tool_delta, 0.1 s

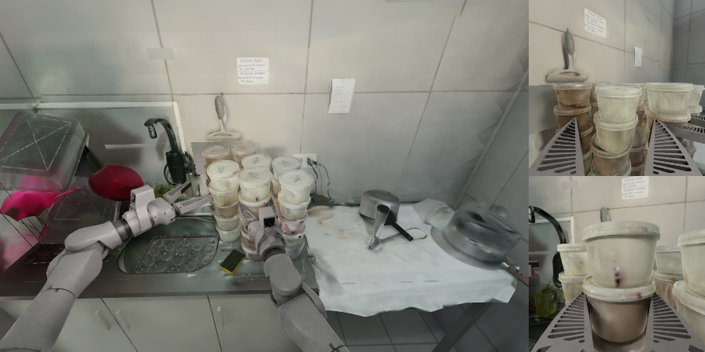R -39 473 624, -24 1 97, 97 0 24, 103. L -242 428 638, 66 0 75, 75 0 -66, 119. Base. Camera 749, -1 50 87, 100 1 0

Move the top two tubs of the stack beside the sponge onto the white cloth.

R511499495500500500481 L500500500500500500500 B500500500
